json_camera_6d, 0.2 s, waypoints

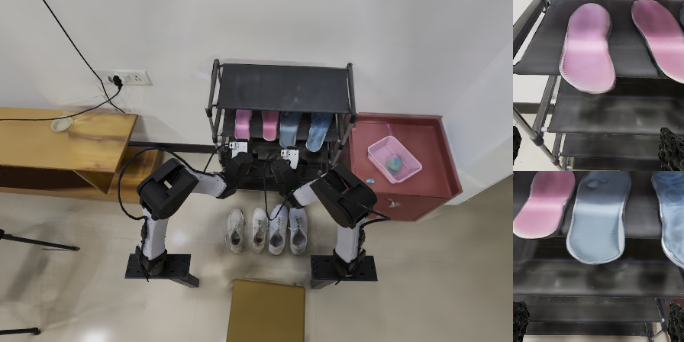R 122 -47 1056, 10 -59 80, 100 6 -8, 90. L -59 -76 1072, 6 -60 80, 100 5 -4, 90. Camera 1118, -2 -47 -88
{"right": {"position": [0.122, -0.047, 1.056], "rotation": [0.001, -0.803, -0.596, 0.995, 0.060, -0.078], "gripper": 0.090}, "left": {"position": [-0.059, -0.076, 1.072], "rotation": [0.019, -0.797, -0.604, 0.998, 0.051, -0.037], "gripper": 0.090}}

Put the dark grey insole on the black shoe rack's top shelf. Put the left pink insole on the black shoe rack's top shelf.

{"right": {"position": [0.122, -0.060, 1.051], "rotation": [0.018, -0.771, -0.637, 0.994, 0.083, -0.072], "gripper": 0.089}, "left": {"position": [-0.062, -0.088, 1.070], "rotation": [0.007, -0.775, -0.632, 0.999, 0.031, -0.027], "gripper": 0.089}}
